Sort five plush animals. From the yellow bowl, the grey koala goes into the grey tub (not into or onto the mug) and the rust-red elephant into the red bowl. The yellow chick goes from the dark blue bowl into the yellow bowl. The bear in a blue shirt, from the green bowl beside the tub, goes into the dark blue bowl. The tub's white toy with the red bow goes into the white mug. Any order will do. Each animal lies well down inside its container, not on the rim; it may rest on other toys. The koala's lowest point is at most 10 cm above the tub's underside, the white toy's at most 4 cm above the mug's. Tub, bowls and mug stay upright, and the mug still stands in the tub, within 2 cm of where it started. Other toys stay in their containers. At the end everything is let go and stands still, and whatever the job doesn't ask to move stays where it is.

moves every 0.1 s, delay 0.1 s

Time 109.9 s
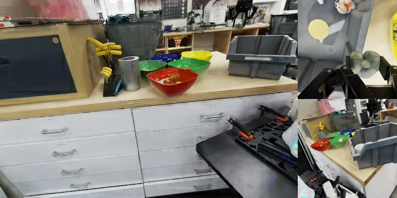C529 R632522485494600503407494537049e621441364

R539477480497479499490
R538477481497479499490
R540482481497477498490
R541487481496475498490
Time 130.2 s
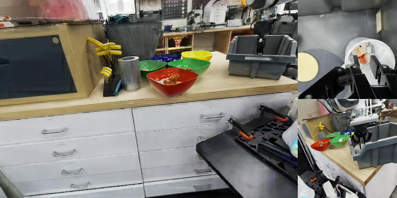C529 R641557440511599489437498422025e624434342

R479419501498494502500
R468426506497491503500
R459435511496489505500
R452457515495489506500
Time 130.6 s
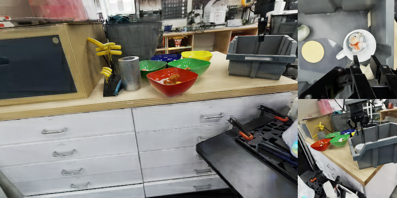C529 R636535442512599490440499420025e624433334

R449477518494490506500
R450491520494491505500
R450503521494491505500
R451509522494492505500
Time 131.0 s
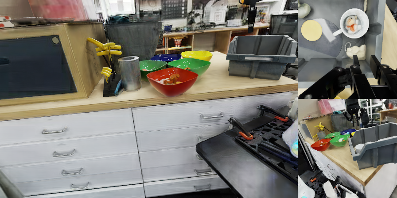C529 R623526447511599490447497415025e622434337

R451512521494493505500
R463508515494495505500
R463507516495495505540
R460507517495495505540
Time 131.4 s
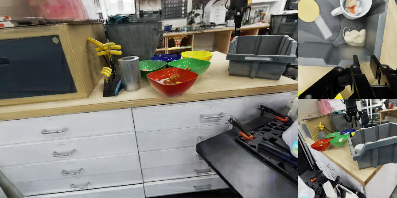C529 R612530453510599488453494412026e620435345

R454508519495494505540
R449510520495494505540
R448511521495494505533
R449512522495494505525
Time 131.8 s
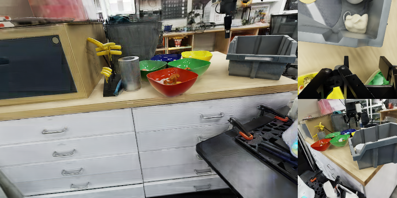C529 R603533458509599487457493410054e618436352

R462507516496496504516
R462507516496497504507
R459507516495497505500
R453508518495496505500
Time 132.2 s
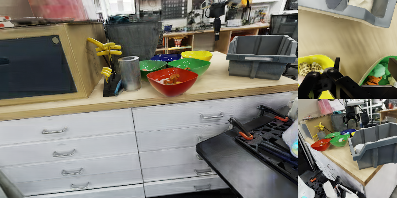C529 R591537465509599487463491408079e614440361

R462506513495497504500
R460507514495497504500
R458508515495497504500
R453508517495496504500
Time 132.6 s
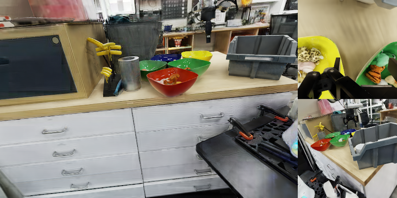C529 R582540470508599487467490406079e611443368

R462506512495497504500
R460507513494497504500
R459507514494497504500
R453508517494496504500
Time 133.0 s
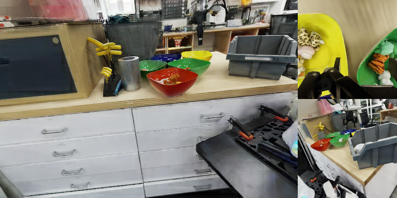C529 R572544475508599486471489405079e607448375

R462506512495497504500
R460507513495497504500
R459508515494497504500
R454508518494497504500
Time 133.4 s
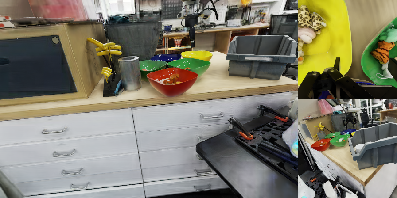C529 R563547480507599485475487404079e603454381

R462506513495498504500
R462507514495497504500
R464507513495497504500
R464505513495497504500
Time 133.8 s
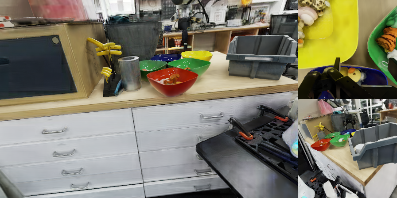C529 R553550485506598484478486404079e598462388

R467505512495497504500
R472504509495497503500
R476503507496498503500
R479501506496498503500
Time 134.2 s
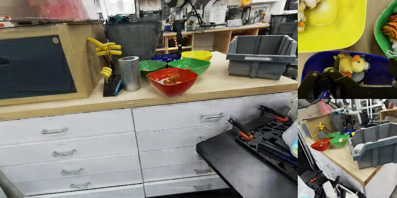C529 R546553488506598483480484403079e594470393

R482500504496498503500
R484499503496498503500
R484499502496497503500
R485499501496497503500
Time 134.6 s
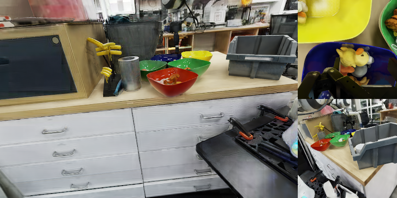C529 R542554491506598482481483403079e592476396

R485499501496497503500
R488499500497497503500
R491498499497497503500
R493497497497498503500
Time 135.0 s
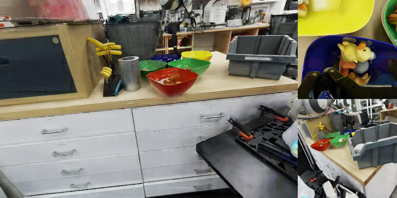C529 R540555492505598482482483403079e590481398

R495496496497498503500
R495495495497498502500
R495495495497497502500
R496496496497498502500
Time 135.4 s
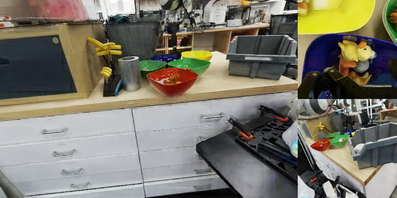C529 R539554492505598481482482403079e590482398

R497499498498498502500
R498501499
R498501499
hold
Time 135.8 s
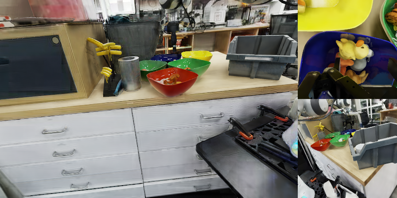C529 R538554491505598480484481403079e589484399

hold
hold
hold
hold
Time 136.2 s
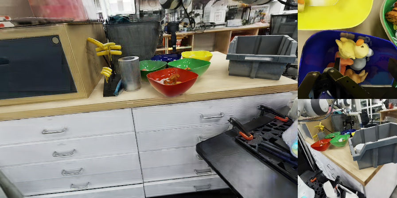C529 R538554491504598479485480403079e589484399

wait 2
R502510500
R502521500
R503530500
R502535501
R502533502
R502527502
